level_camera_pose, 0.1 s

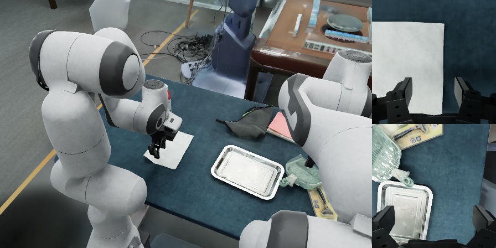R 360 689 571, 0 100 1, -35 1 -94, 85. L -102 935 788, 0 100 0, -37 0 -93, 48. Camera 1012, 0 71 71, 100 0 0
R590672393500600501465501406085 L474734447500600500463500407048

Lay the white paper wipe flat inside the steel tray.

L474737447500600500463500407048
